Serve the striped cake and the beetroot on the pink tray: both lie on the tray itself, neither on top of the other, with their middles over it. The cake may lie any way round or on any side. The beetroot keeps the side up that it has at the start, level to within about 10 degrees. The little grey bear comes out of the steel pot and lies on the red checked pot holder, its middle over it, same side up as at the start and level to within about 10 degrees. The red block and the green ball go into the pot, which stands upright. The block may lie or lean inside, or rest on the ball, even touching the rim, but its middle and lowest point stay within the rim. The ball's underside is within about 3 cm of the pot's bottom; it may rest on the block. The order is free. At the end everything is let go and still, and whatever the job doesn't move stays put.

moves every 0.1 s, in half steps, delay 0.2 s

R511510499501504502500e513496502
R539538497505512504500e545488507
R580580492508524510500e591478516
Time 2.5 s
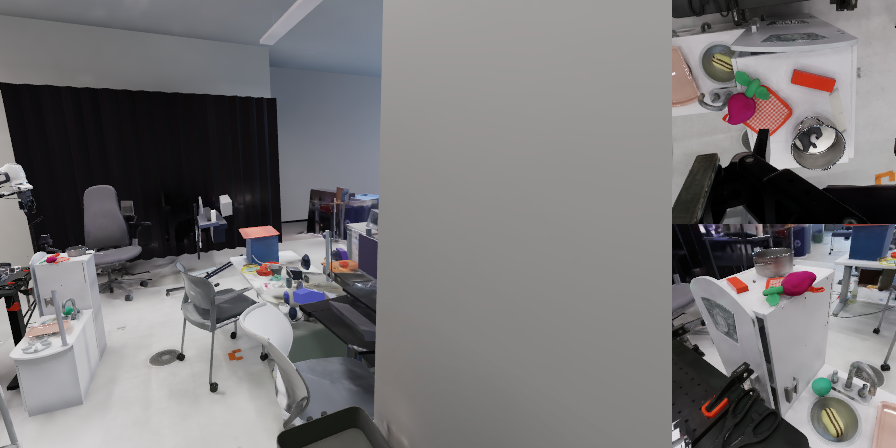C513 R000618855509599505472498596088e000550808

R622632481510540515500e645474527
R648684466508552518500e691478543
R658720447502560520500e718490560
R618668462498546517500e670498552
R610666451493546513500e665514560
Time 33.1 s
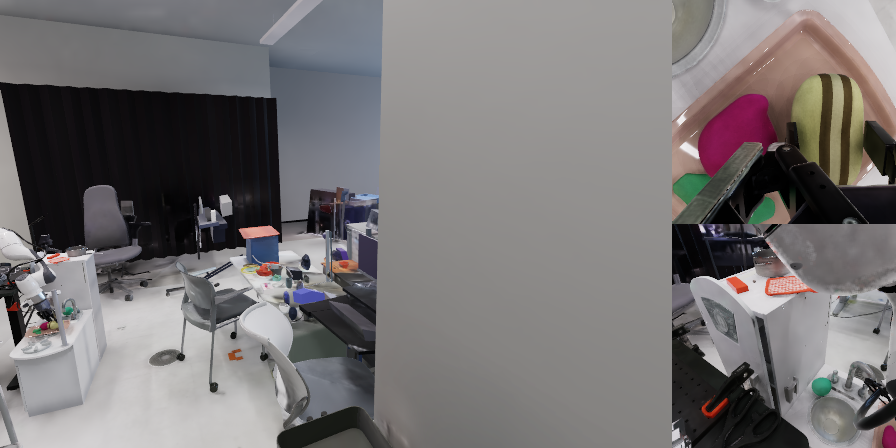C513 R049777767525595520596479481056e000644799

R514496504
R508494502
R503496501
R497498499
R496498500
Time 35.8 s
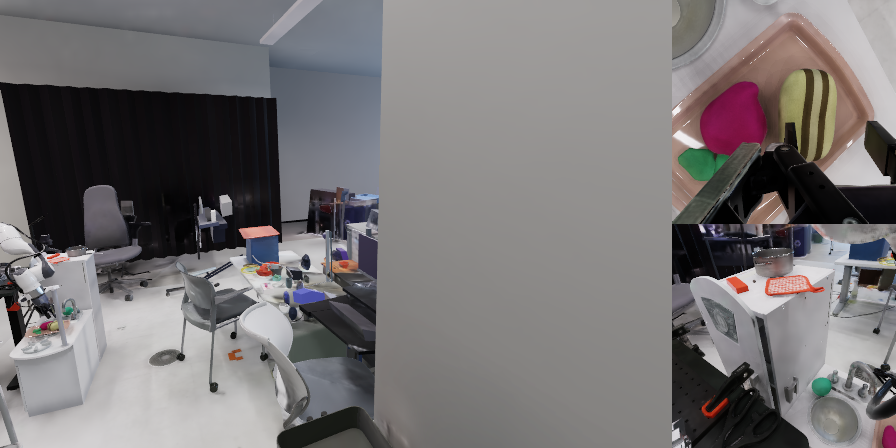C513 R050764765524595519596479483048e000632800

R448390567493490504500
R447392566491488505500
R448380567489486506500
R453366572489486504500
R454356578489486504500
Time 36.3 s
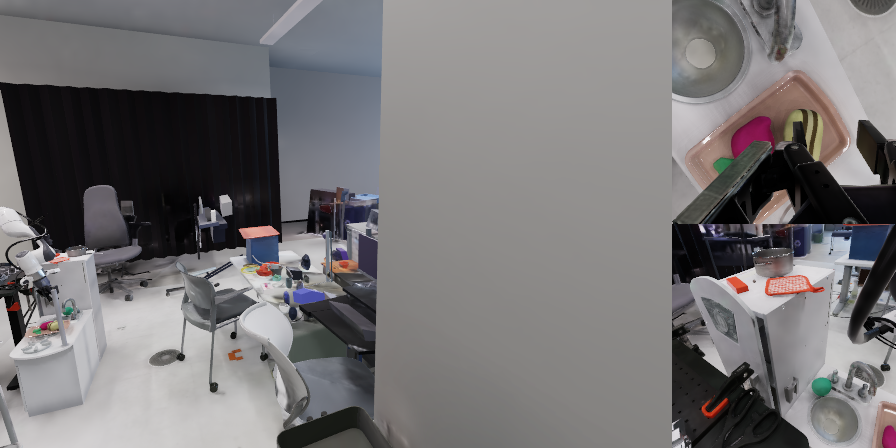C513 R046741779521595521598481490042e000606809

R452356583489486506500
R450360591490484508500
R447366595490482508500
R449374601489480509500
R450380605489478509500
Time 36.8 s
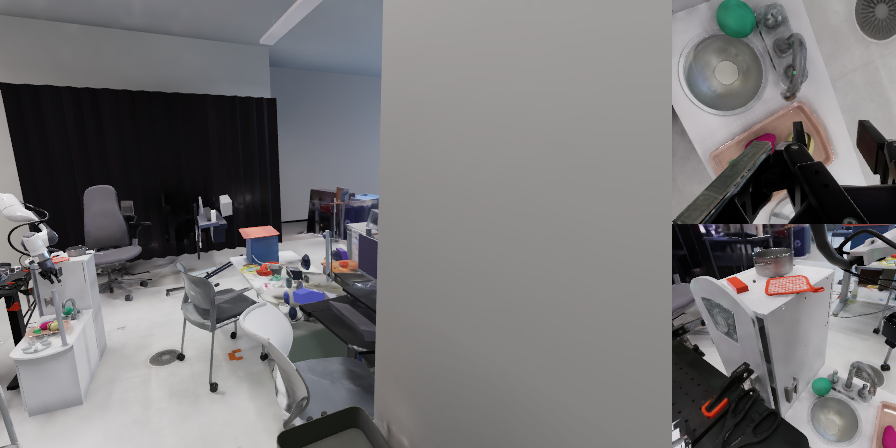C513 R041718796516597518598483503042e000585820

R452388611488476511500
R454394615488474511500
R460410602489476509500
R466424587490478508500
R473436574490480508500
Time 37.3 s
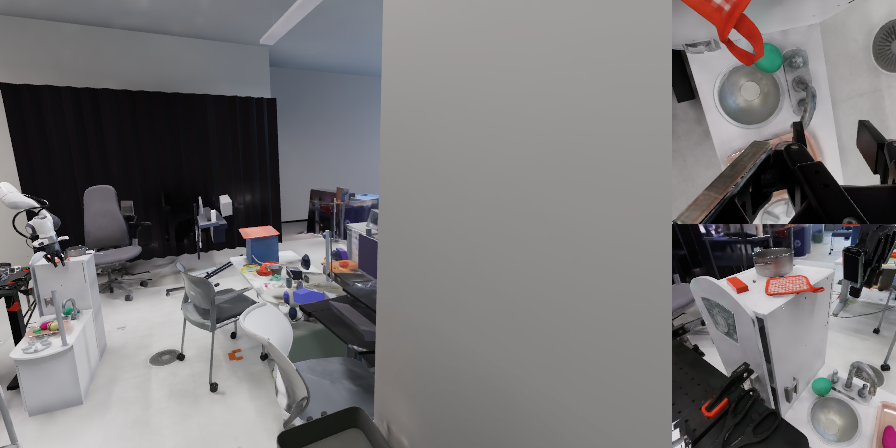C513 R034698818507599513597490522042e000571830

R480452547491486505500
R484456550491486505500
R485458556491484505500
R484454570489480506500
R490458560491484505500
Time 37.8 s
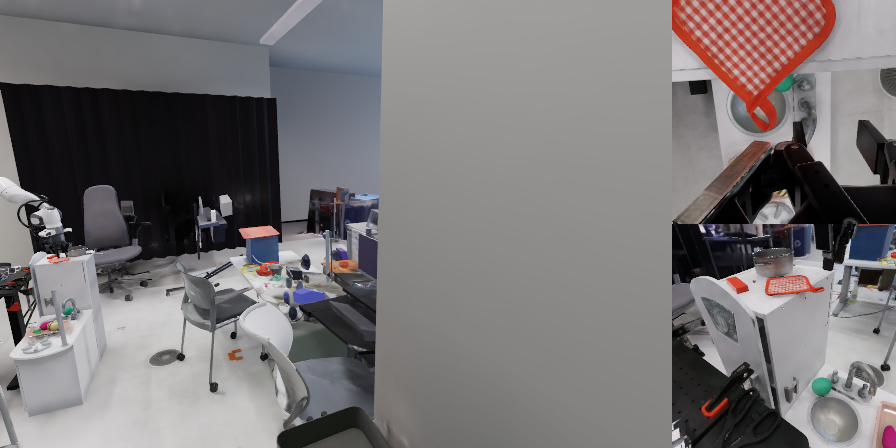C513 R028688833501600508593496535042e000566834

R495456565491482505500
R496456568491480505500
R496454575489478506500
R501460564491484505500
R502460570491482505500
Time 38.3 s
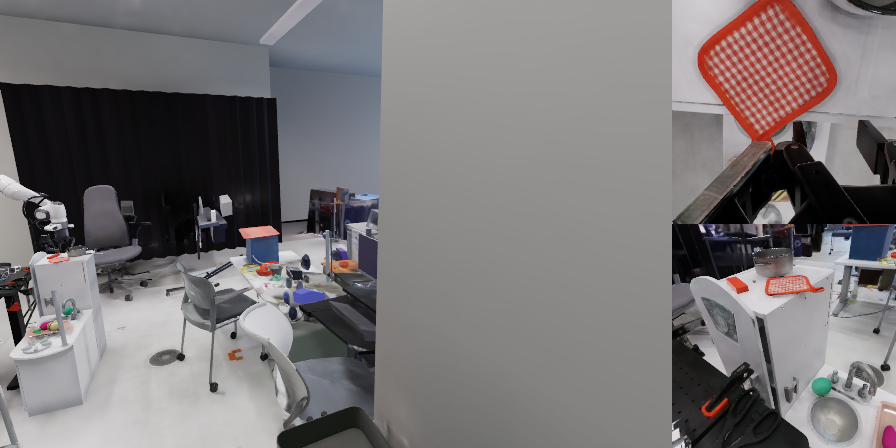C513 R024683846496600503588502548042e000564837

R500460575491480505500
R500458582489476506500
R503464571490482503500
R504464573490482503500
R504466573491480505500
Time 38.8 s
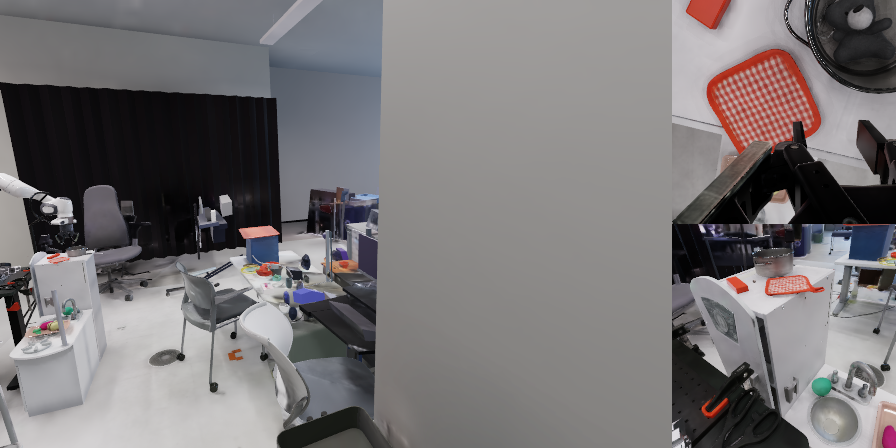C513 R020677859491600497580509560042e000564840

R505466575489480506500
R507470571490480503500
R516482553492486502500
R517498543492488502500
R515508535492490502500
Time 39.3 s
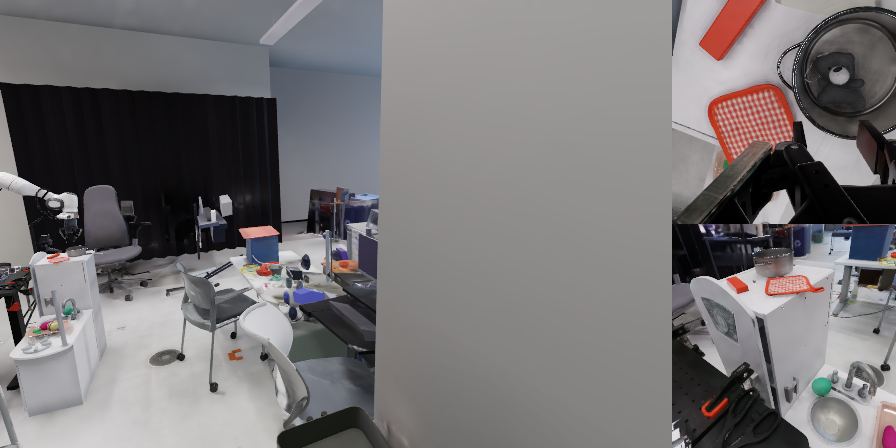C513 R016671872489599492571514569042e000564844

R517512534494490501500
R515512535494490501500
R516510533496490500500
R515506531496490500500
R515506528496490500500
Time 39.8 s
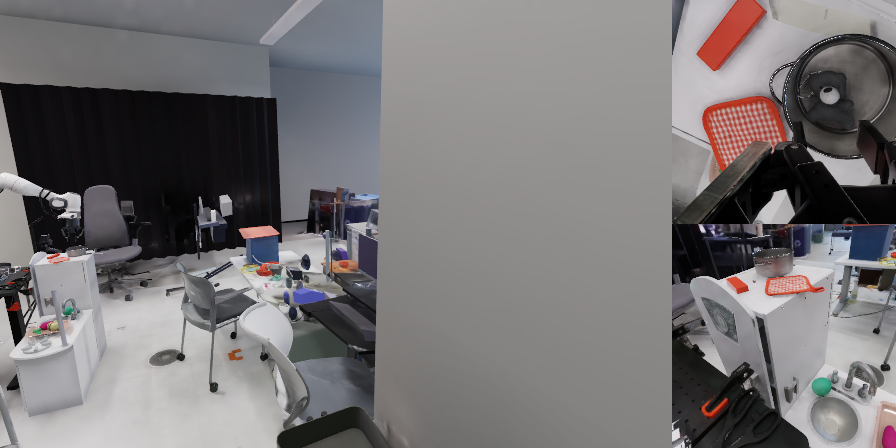C513 R015673877487598488567517572042e000566846

R515504528496490500500
R515504528496490500500
R517502523497492499500
R519502517498494501500
R521500513
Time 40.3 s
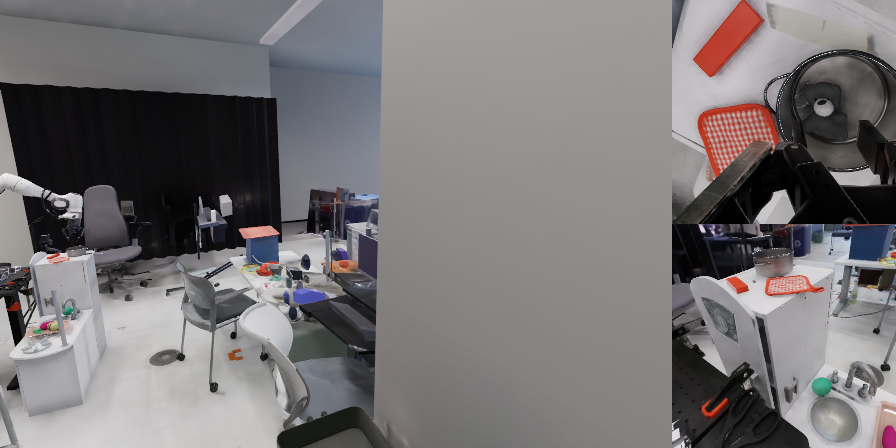C513 R014674880487598486564519574042e000567848

R520498512
R522498511
R522498511
R519500510
R516502507
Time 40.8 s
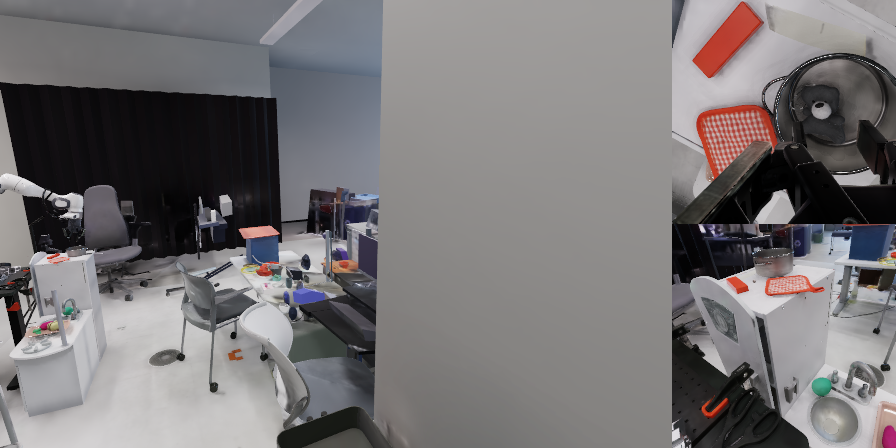C513 R014674881486598485563520575042e000568849

R509502504
R504500503
hold
R498496501
R496498500
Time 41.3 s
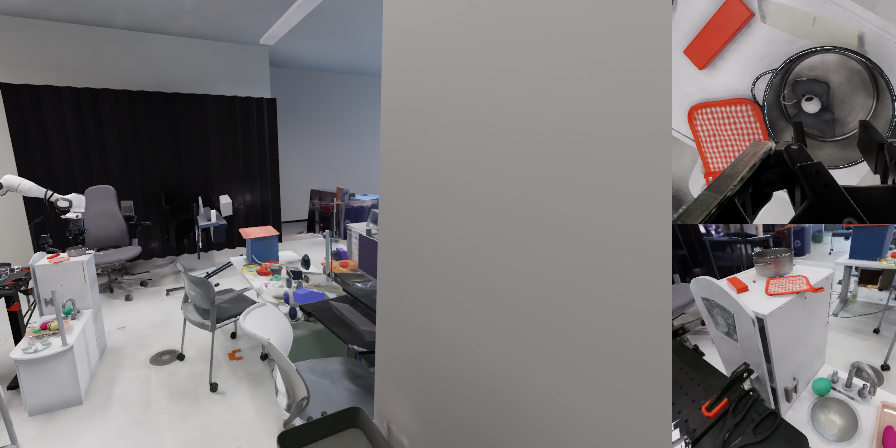C513 R017674882487598484562521575042e000570850

R496498500
R495500503
R495500503
R495500503
R494500501
R496500500
R496500500
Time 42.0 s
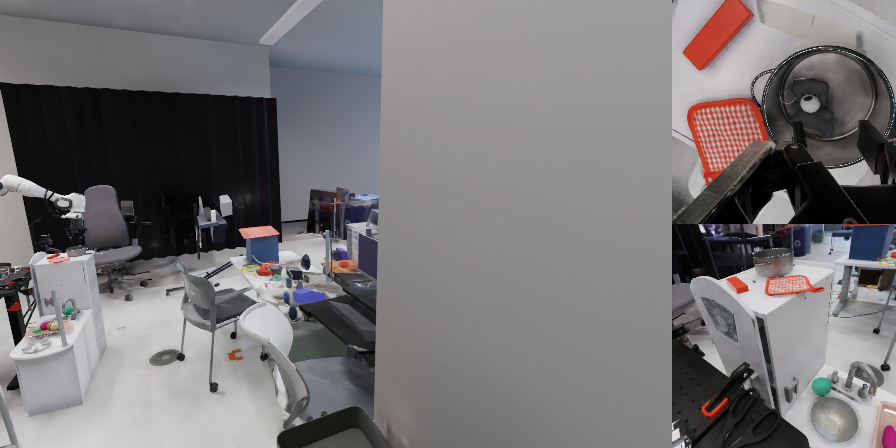C513 R017674882487598485563520575042e000570850

R496500500
R492528493
R487556489
R488572486
R494578489
R499574494
R501564497502498495500
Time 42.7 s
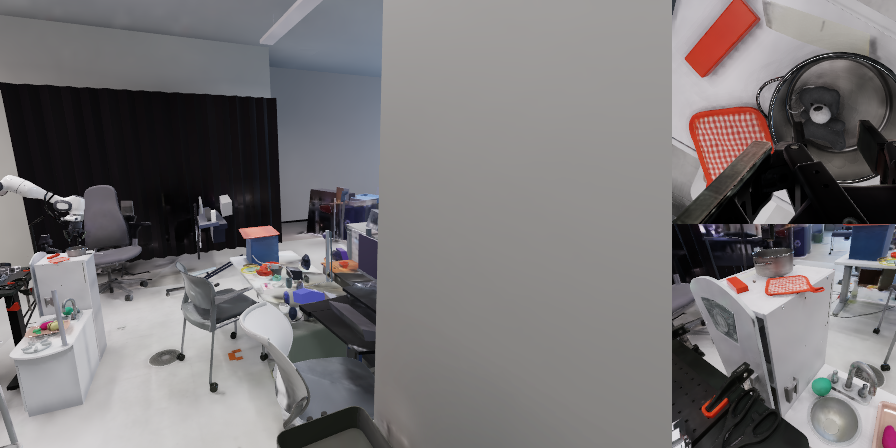C513 R014680880485598485562522575042e000570850

R504554500502498495500
R505544504502498495500
R506538506502500495500
R507534508502500495500
R507532508502500495500
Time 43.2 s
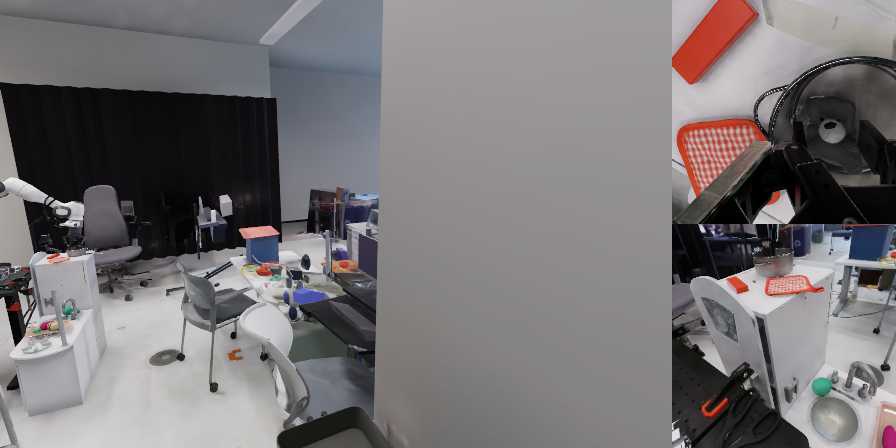C513 R013689878485598484562522575042e000572852

R508532507502500495500
R507532505502500495500
R508526507503498494500
R508522507503498494500
R508516510
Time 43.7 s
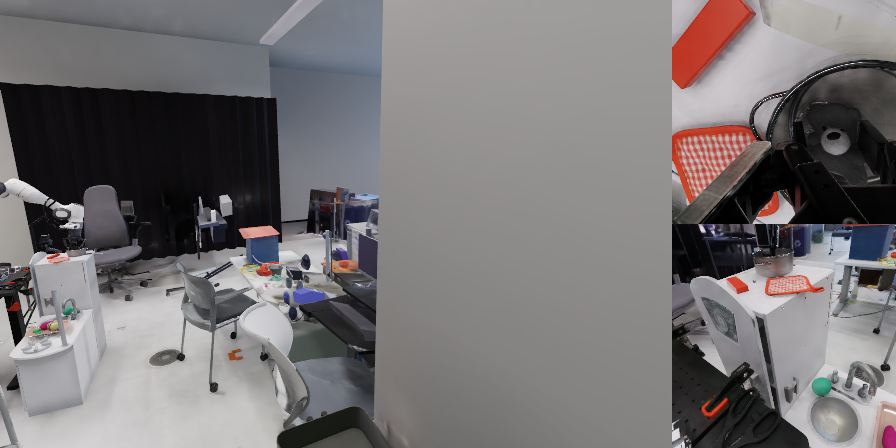C513 R012693877485598484563522575042e000573852

R508512510
R508510510
R508510510
R506510506
R503508505
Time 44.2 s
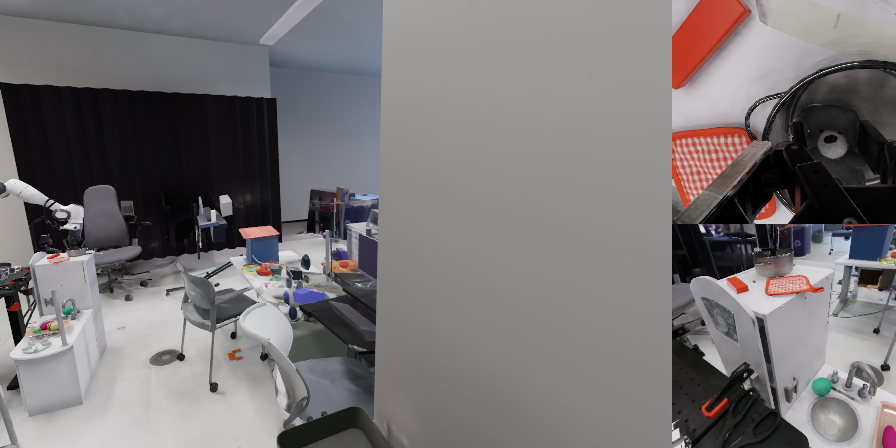C513 R013694878486598484562521575042e000573852

R503504501
hold
hold
hold
hold
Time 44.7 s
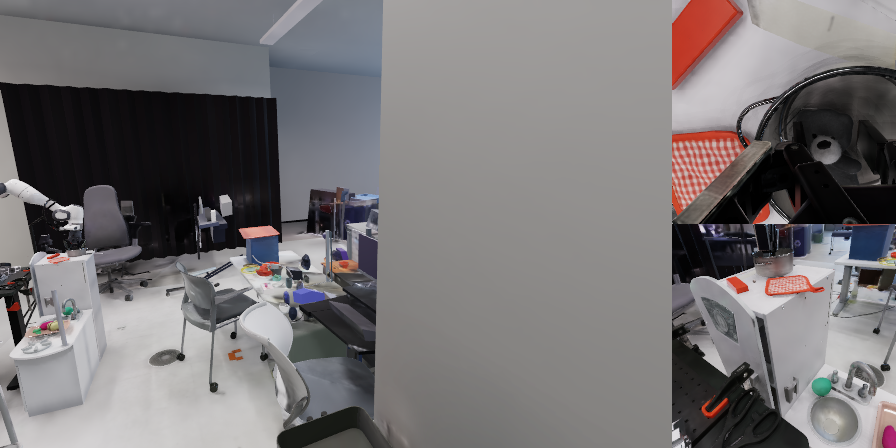C513 R013695879488598485562519576042e000573852

hold
hold
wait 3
R503498501498500501460
R503498501498500501460
R503498501498500501461
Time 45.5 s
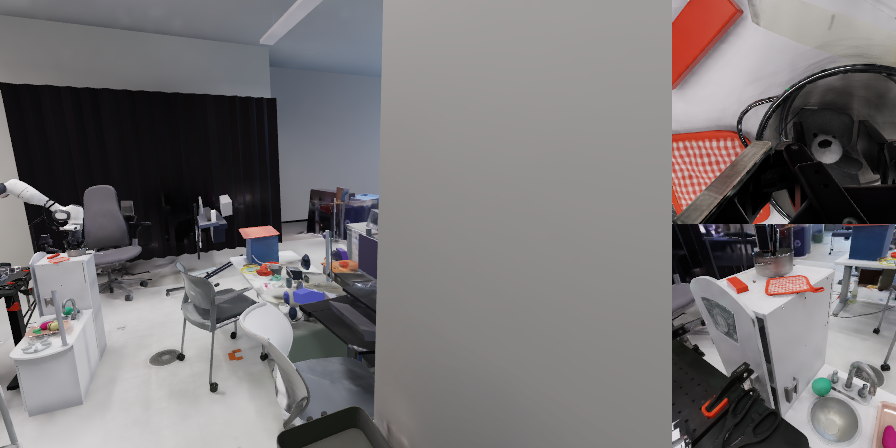C513 R013695878488598485562519576041e000573852

R502500499498500501472
R500500500498500501475
R500500500498500501475
R499500498498500501475
hold
hold
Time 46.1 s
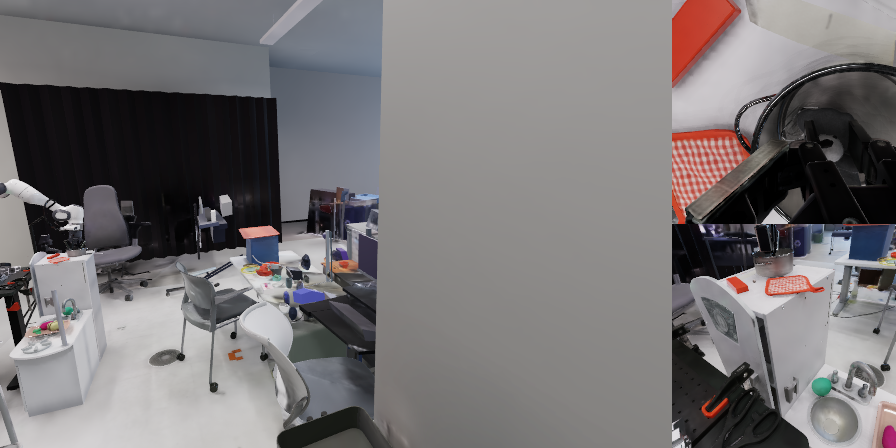C513 R014695879488598485562519576026e000573852

hold
hold
R502462504
R508426510
R512384509500502500490
R515352506
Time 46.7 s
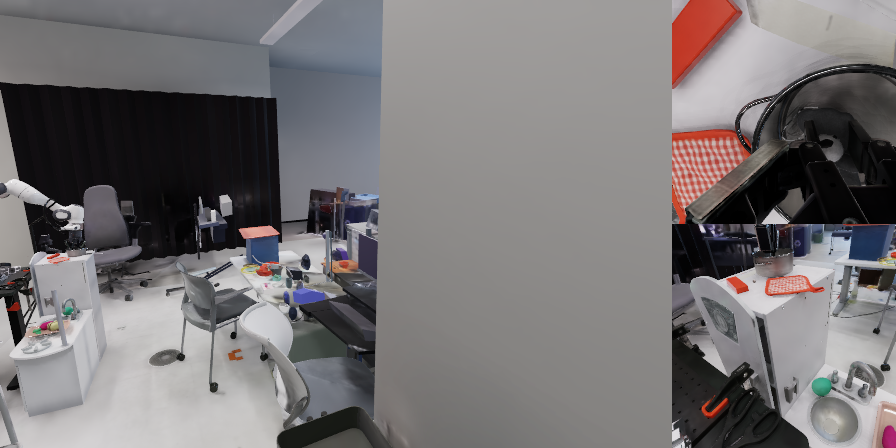C513 R014694879487598485562520576026e000573852

R501370470499512498490
R487400439498518496490
R476438419497522499490
R466482409497522499490
R457510405497522499490
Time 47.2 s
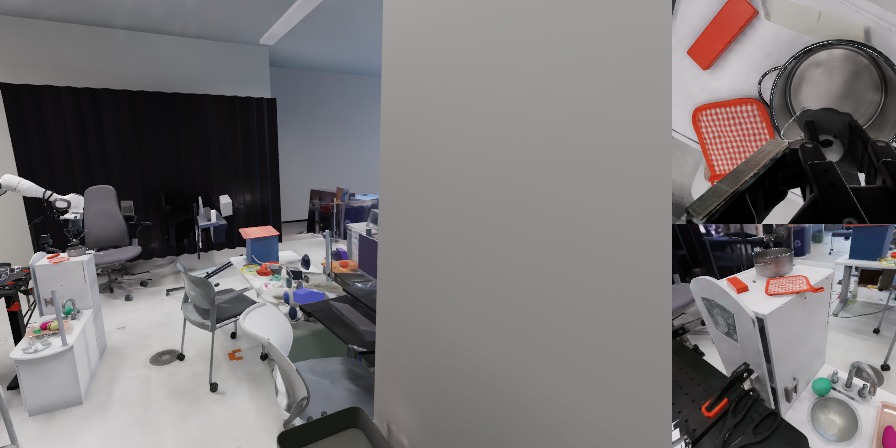C513 R016673878486598486565519573026e000569848

R451528403499522498490
R459524429500516496490
R462532434502516495490
R463540436502516495490
R463546433501516493490
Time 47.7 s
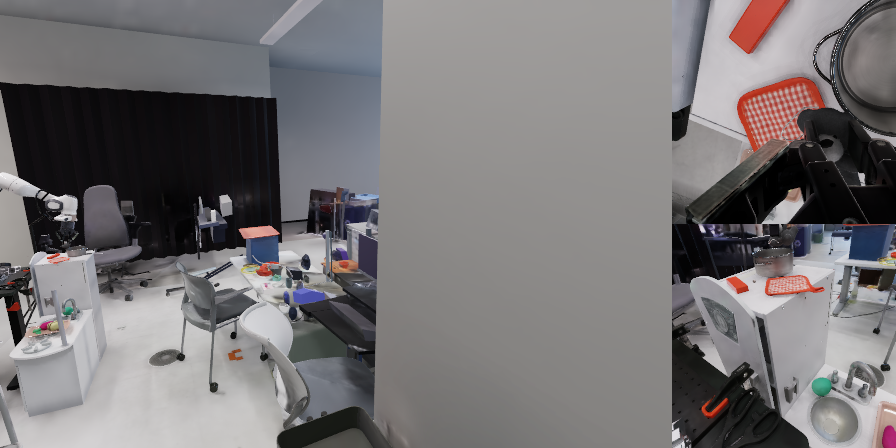C513 R012675862482597486573522564026e000564843

R470540446501512493490
R474542462503510494490
R479540479503506494490
R484538488503506494490
R487538493503504494490
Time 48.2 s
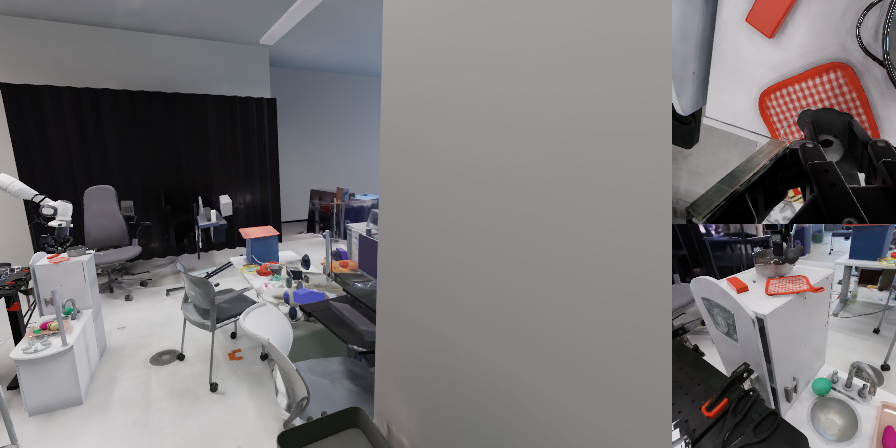C513 R009683853481597487578523559026e000563841

R491536496503504494490
R494534497503504494490
R496532500504504495490
R496530500506506494490
R496530502506506494490
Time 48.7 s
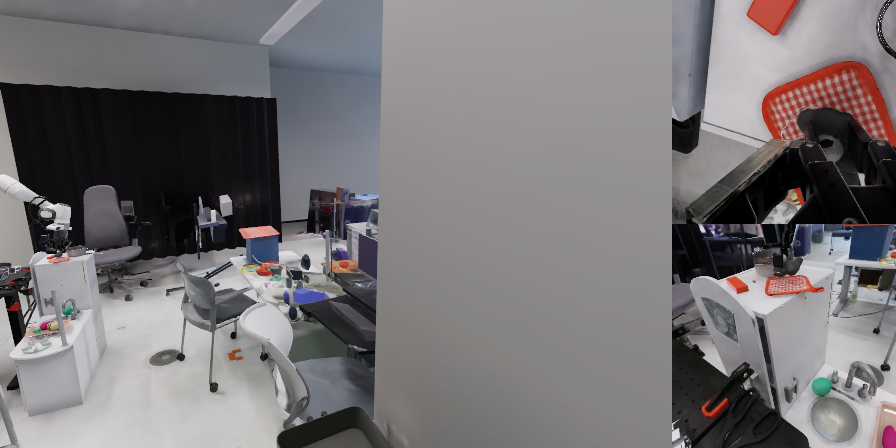C513 R007688850482597486578523558026e000564841

R496530502506504494490
R495524503506504494490
R496518505506504494490
R497512506506504494490
R497508506506504494490
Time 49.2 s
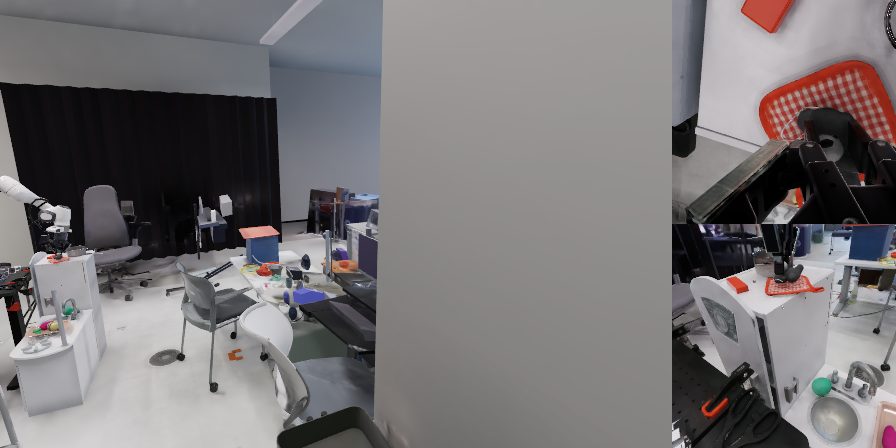C513 R007692850482597486579523557026e000565842

R497508506506504494490
R497508506506504494490
R493506504505502497525
R492502502504502498525
R494498501502500499525
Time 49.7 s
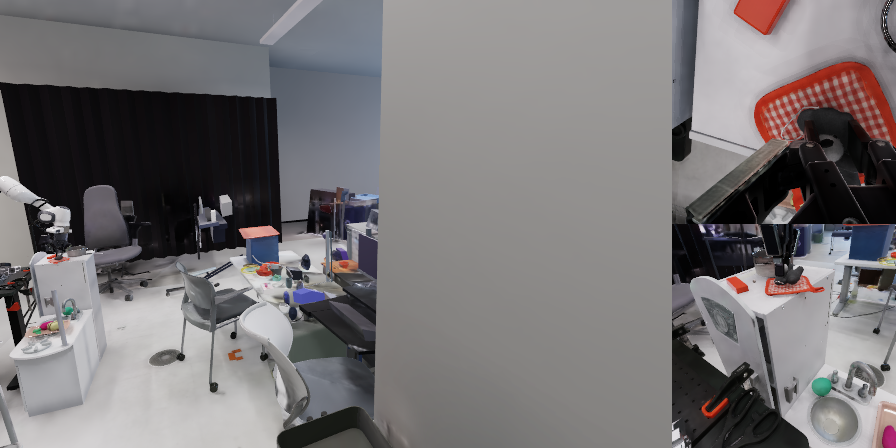C513 R007693850483598487580521557026e000565842

R496494502502500499517
R496492502502500499507
R498492501
R498496501
hold
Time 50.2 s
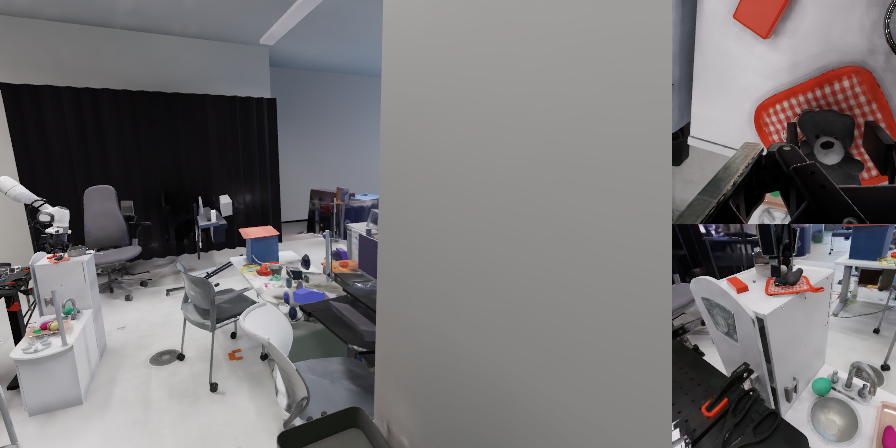C513 R007693850484598489580520557051e000564842

hold
hold
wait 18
R506464503500496500500
R511430508500492500500
R504422511501478502500
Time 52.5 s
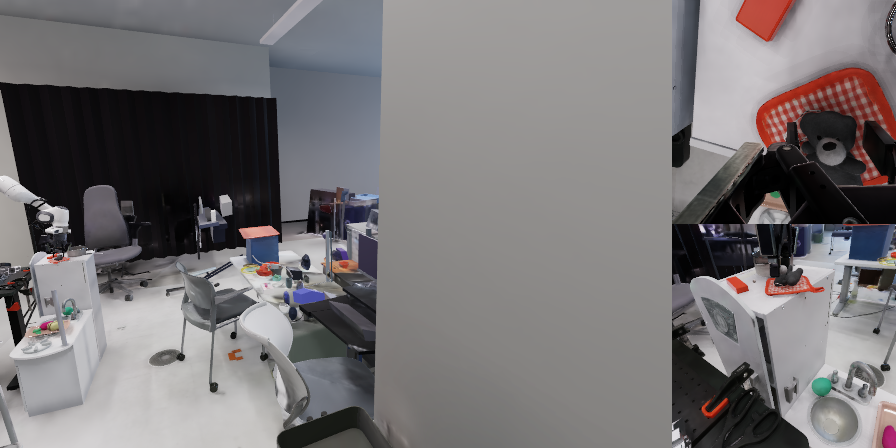C513 R006693851484598489580519557051e000564841

R490422510502462504500
R474440507503450505500
R464456506502444508500
R457470505502440508500
R454478503502440508500
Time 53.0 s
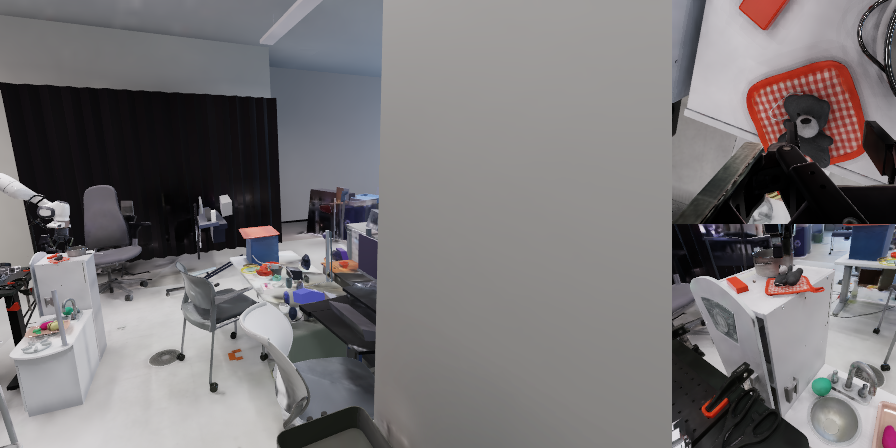C513 R010684854488599489571516569051e000562839

R453482501504438507500
R453484501504438507500
R457486501505438504500
R460486502506438503500
R462488501505438502500
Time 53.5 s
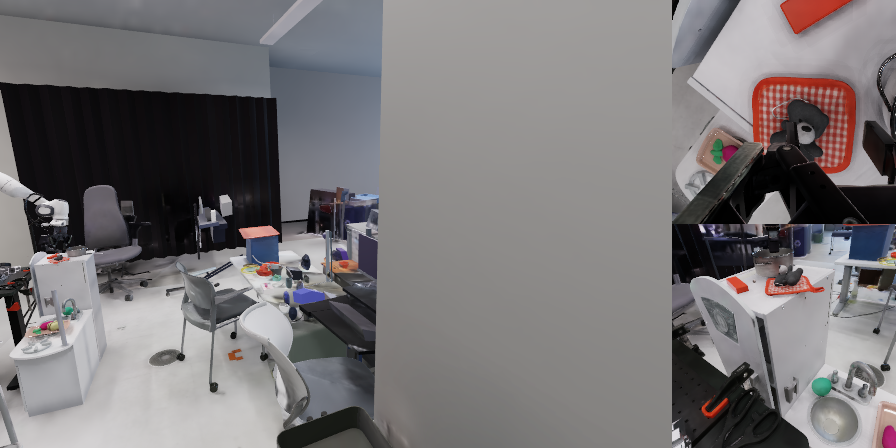C513 R006682856488598487543517589051e000559838

R462488501505438502500
R461488499505438502500
R462488501505438502500
R462488501505438502500
R463488500507438501500
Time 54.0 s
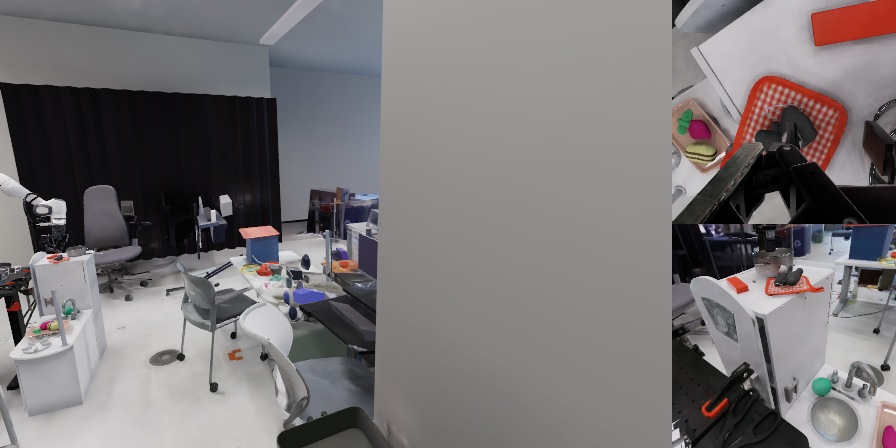C513 R002681858491599486509514599051e000557836

R463488500507438501500
R462488498505438502500
R462488498505438502500
R463490500504438500500
R463490500506438499500
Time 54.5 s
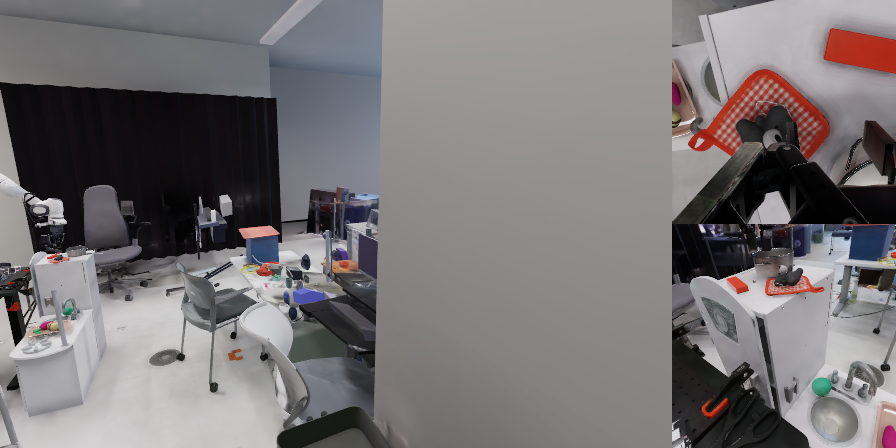C513 R000680860495599488475510596051e000555833

R463490500506438499500
R463490500505438502500
R463488500505438502500
R463488500504438500500
R463490500506440499500
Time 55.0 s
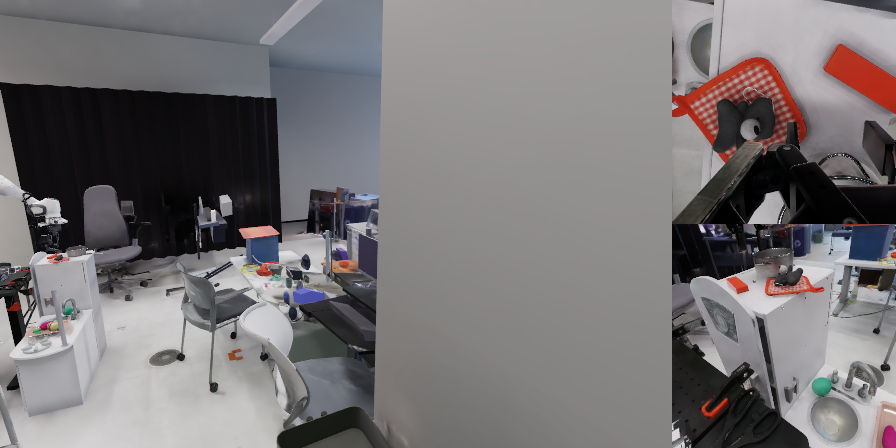C513 R000680862497599490443507582051e000553831

R463490500506440499500
R463490500507438501500
R464490501507438501500
R465490503507438501500
R463490504507440501500
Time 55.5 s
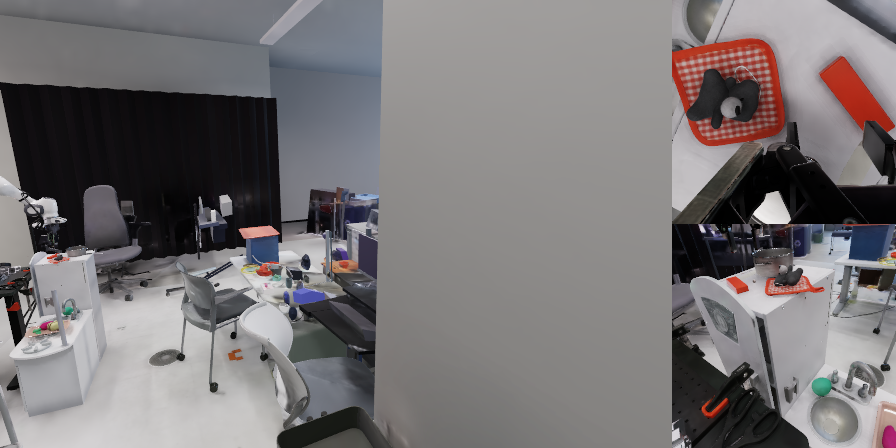C513 R000679863499600492418504557051e000552829

R463490507508440502500
R463490507510442501500
R464492509510442501500
R467492507510456501500
R467492507510456501500
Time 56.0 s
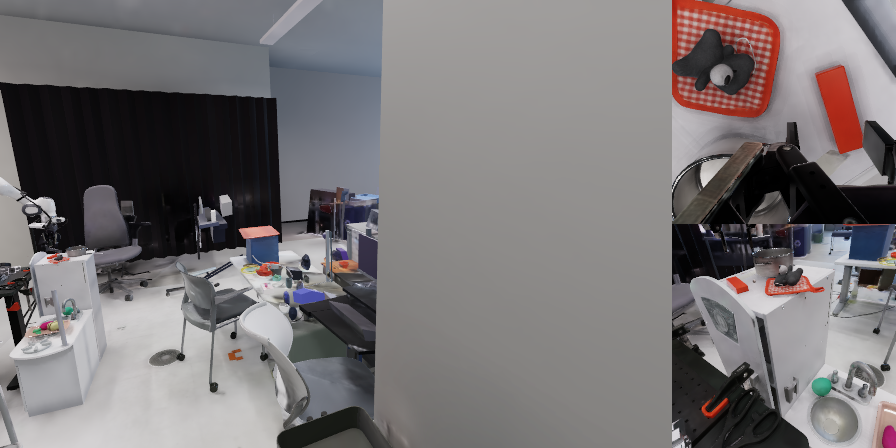C513 R000679865500600494403502526051e000551827

R466492509510454501500
R470492507507462501500
R473494506507474501500
R477494504507486501500
R480494502507490501500
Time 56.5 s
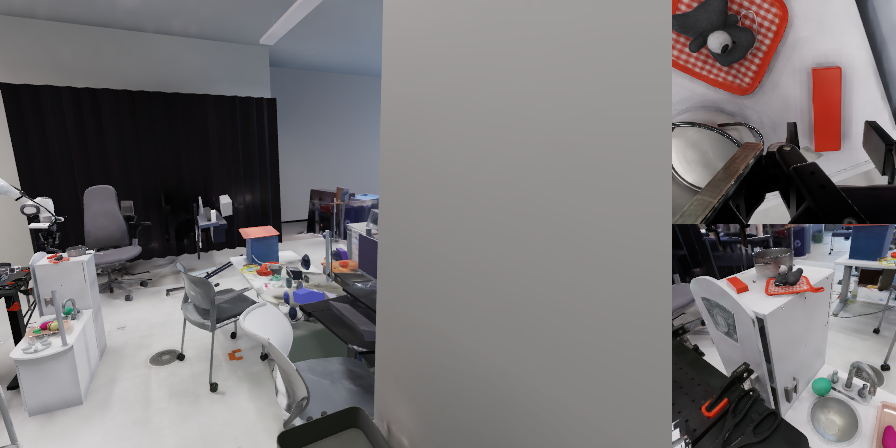C513 R000678866500600497400500501051e000550826

R480494502506494499500
R482494501506494499500
R484494500
R487496501
R493498499
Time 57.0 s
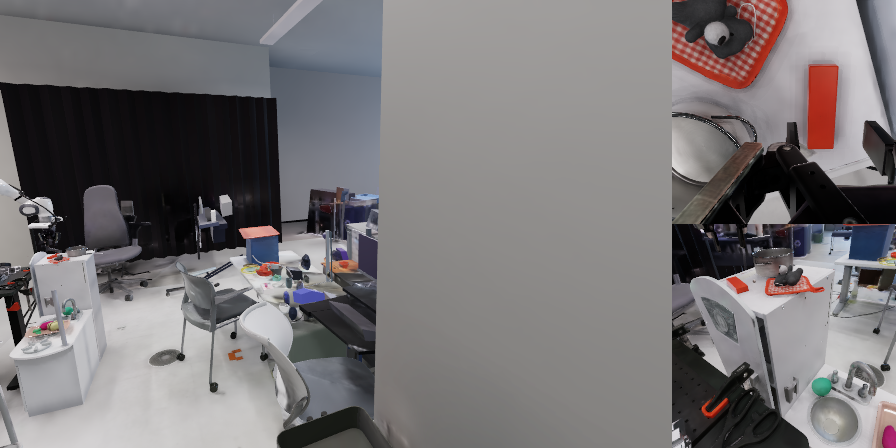C513 R000678866500600499400500497051e000550825

hold
hold
R504502500
R504502500
R504502500
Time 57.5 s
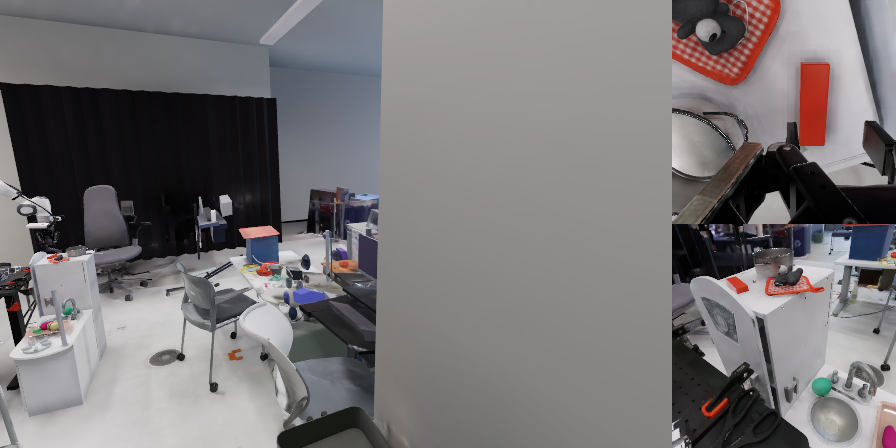C513 R000677866501600500400501496051e000549824

R504502500
R504502500
R504502500
R504502500
R504502500
R509532504498502501500
R512558509496504502500
R513572511
R510578510
R509570511
R507558512
R507546512
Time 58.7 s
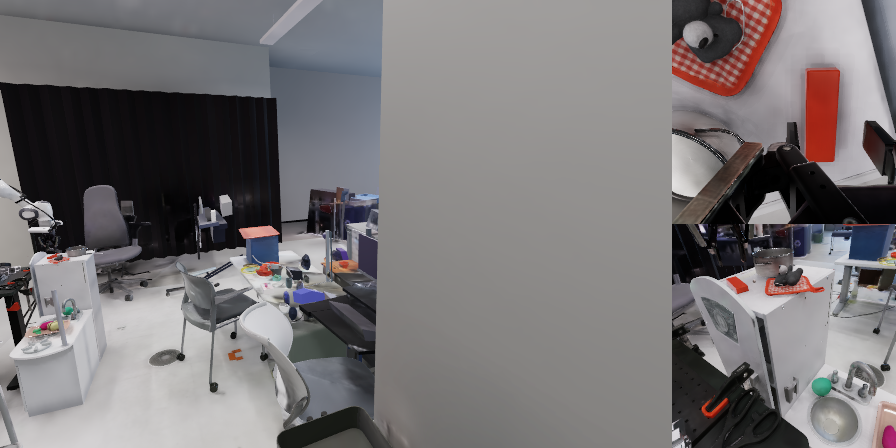C513 R000687866500600499400500498051e000551828

R506534511
R504528511
R504522511
R504520511
R504520511
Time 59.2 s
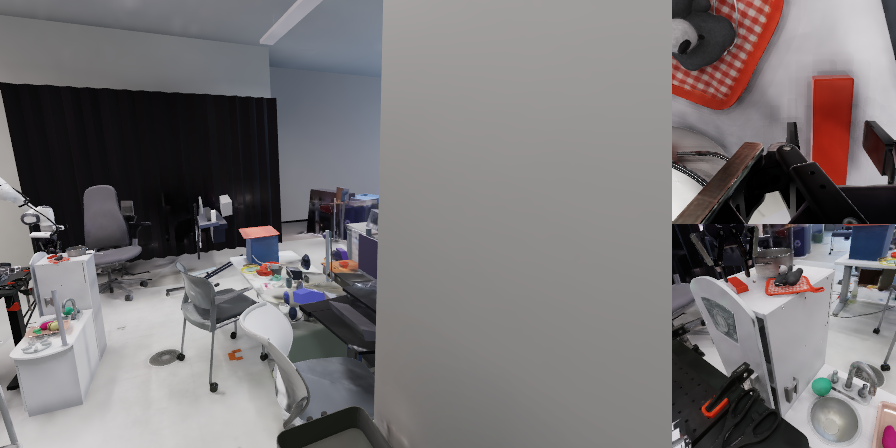C513 R000695866500600499400500498051e000554832

R503522510
R503516510
R503512510
R503506510
R503502510
